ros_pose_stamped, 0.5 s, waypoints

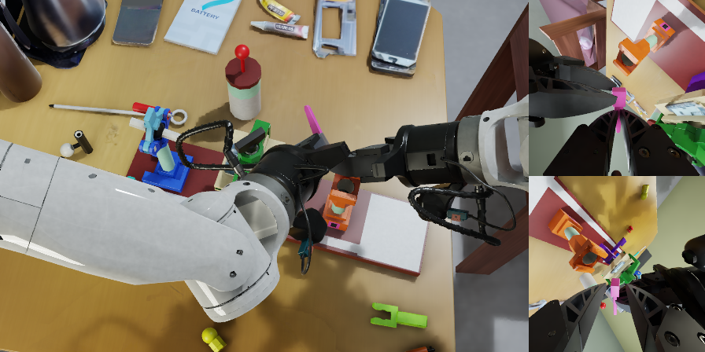R 410 -19 193, 9 82 -56, -58 50 64, 31. L 428 11 197, 77 -34 -54, -14 73 -67, 11. Camera 92 42 834, 40 4 -91, 11 -99 0
right_pose: {position: {x: 0.4101, y: -0.0194, z: 0.1927}, orientation: {x: -0.252, y: 0.847, z: 0.433, w: 0.180}}
right_gripper: {position: 0.0310}
left_pose: {position: {x: 0.4284, y: 0.0109, z: 0.1966}, orientation: {x: -0.213, y: 0.850, z: -0.297, w: 0.378}}
left_gripper: {position: 0.0114}

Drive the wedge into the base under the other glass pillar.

right_pose: {position: {x: 0.4104, y: -0.0098, z: 0.1836}, orientation: {x: -0.252, y: 0.847, z: 0.432, w: 0.177}}
right_gripper: {position: 0.0268}
left_pose: {position: {x: 0.4285, y: 0.0110, z: 0.1967}, orientation: {x: -0.213, y: 0.851, z: -0.297, w: 0.378}}
left_gripper: {position: 0.0000}
